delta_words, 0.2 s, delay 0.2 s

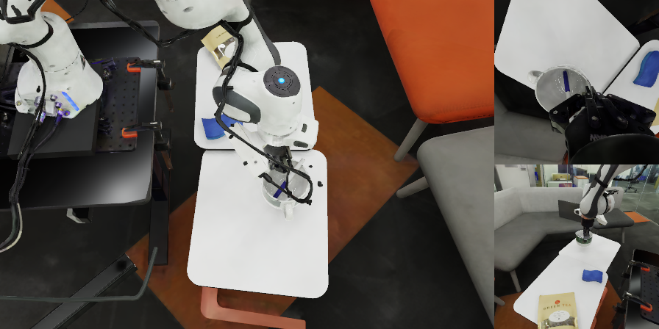R 68 981 503, 0 100 0, -49 0 87, 6. Camera 1098, 0 89 46, 100 0 0

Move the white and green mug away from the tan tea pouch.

R right 1 down 3 tipaway 0 close 6
